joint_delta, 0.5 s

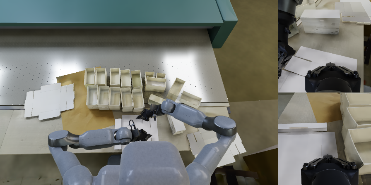R joints 15 43 -79 89 50 -11 -37, 454 -10 9, -1 67 -74, 100 2 1, 0. L joints 8 -52 63 -115 -57 38 -10, 322 -114 18, 20 -66 -72, -95 -30 0, 0. Camera 21 2 1242, 47 -3 -88, -2 -100 2

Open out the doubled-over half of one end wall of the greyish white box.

R506469503557504486516500 L449702596352550433535500
